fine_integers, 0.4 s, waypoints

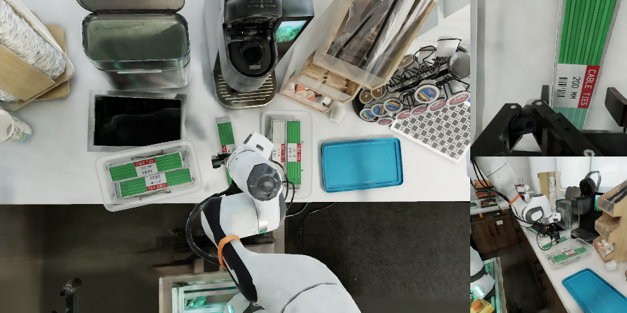R 509 79 28, 25 5 -97, -19 98 0, 62. Camera 447 205 891, 6 -16 -98, -2 -99 16
50908,7876,2776,-2757,28727,410,6241

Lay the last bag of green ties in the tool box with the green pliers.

51610,7712,1881,-2567,28700,350,6243
